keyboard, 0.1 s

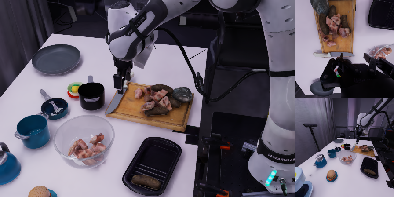R -94 806 990, 0 100 0, -28 0 -96, 82. Camera 970, 0 66 75, 100 0 0

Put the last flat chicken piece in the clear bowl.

> d3 w7 q1 x1
